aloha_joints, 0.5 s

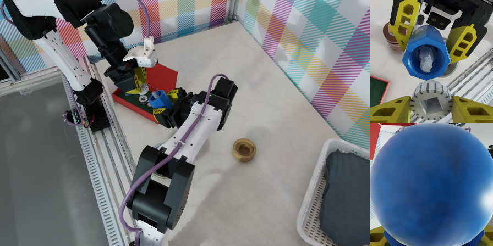R joints 40 105 86 -54 -70 105, 192 56 230, -52 79 -33, -83 -56 -5, 50. L joints -56 63 80 -72 0 -21, 147 97 289, 32 -47 -82, -59 -78 22, 33. Camera 46 -413 865, 23 50 -83, 91 -42 0
[-0.970, 1.100, 1.402, -1.264, -0.003, -0.371, 0.36, 0.696, 1.830, 1.495, -0.941, -1.218, 1.840, 0.54]

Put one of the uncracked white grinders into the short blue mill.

[-0.954, 1.093, 1.384, -1.186, -0.028, -0.380, 0.30, 0.696, 1.830, 1.495, -0.941, -1.218, 1.840, 0.41]
